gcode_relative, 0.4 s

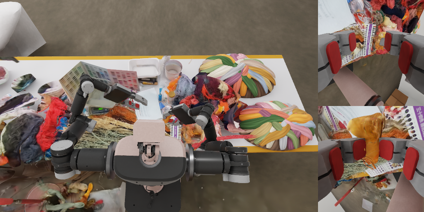R 374 -89 214, 19 52 -83, -48 -69 -54, 13. L 431 84 319, 0 -70 -71, 0 -71 70, 64. Camera -170 -33 1473, 46 0 -89, 2 -100 1

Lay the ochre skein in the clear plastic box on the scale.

T1 G91 G1 X3.1 Y20.2 Z4.4 A2.1 B-1.9 C5.3 S12.4
T2 G91 G1 X0.0 Y0.0 Z0.0 A0.0 B0.0 C0.0 S64.4
